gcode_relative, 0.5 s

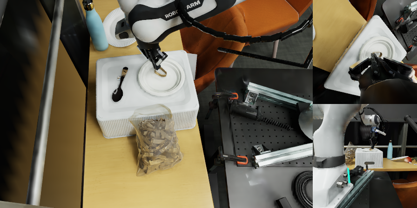R 602 -153 187, -23 10 -97, -74 63 24, 6. Camera 568 359 879, 3 -45 -89, -100 -6 -1

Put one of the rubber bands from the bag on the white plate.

G91 G1 X0.5 Y-0.2 Z0.0 A0.0 B0.0 C0.0 S0.0
